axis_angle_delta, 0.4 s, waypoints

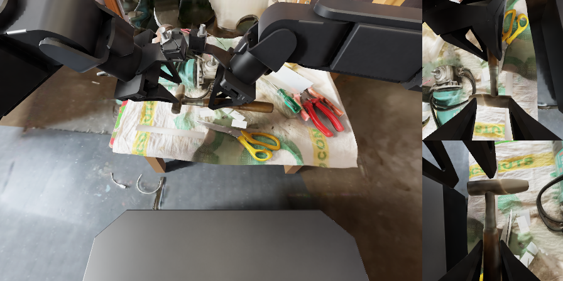R 487 22 131, -1 54 -84, 98 -14 -10, 21. L 480 99 172, 22 -55 -81, -94 11 -33, 38. Base. Camera 219 26 431, 50 1 -87, 0 -100 -1

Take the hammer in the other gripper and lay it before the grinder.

right position: 0.2 0.2 0.5; rotation: 0.88 -0.43 -0.21 0.9; gripper: 0.0
left position: -0.2 -0.5 0.1; rotation: -0.18 -0.49 -0.86 0.9
base: 0.0 0.0 0.0
